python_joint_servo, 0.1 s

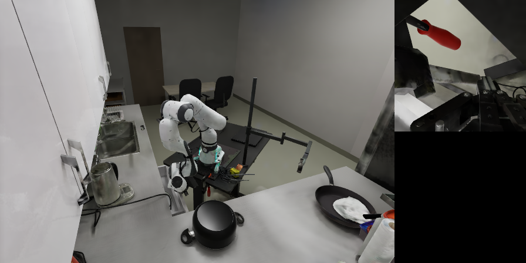R joints -10 50 3 -138 -46 144 65, 225 -71 -77, -56 -31 -77, 26 81 -52, 0. Camera 1088 642 967, -74 -51 -45, -57 82 0
arm.servo_j([-0.177, 0.865, 0.053, -2.403, -0.799, 2.511, 1.137])
arm.gripper.move(0.000)

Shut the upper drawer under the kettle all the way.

arm.servo_j([-0.077, 0.841, -0.040, -2.395, -0.910, 2.574, 1.300])
